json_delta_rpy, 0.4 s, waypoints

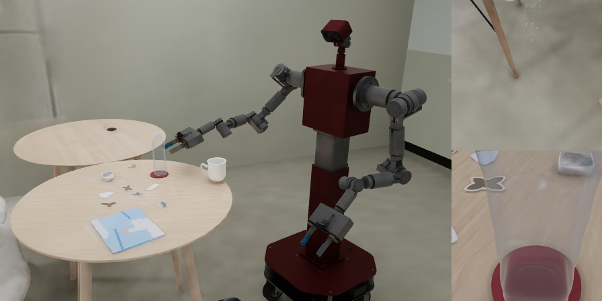R 631 -482 134, 94 -6 -34, -7 -100 -1, 74. L 468 370 -36, 75 0 -66, 2 -100 2, 74. Base. Camera 1463 1289 830, -52 -78 -34, -83 55 0

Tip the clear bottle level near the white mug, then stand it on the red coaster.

{"right": {"position": {"x": -57.5, "y": 3.5, "z": 14.4}, "rotation": {"roll": 0.0, "pitch": 0.2, "yaw": 0.0}}, "left": {"position": {"x": 0.0, "y": 0.2, "z": 0.0}}}
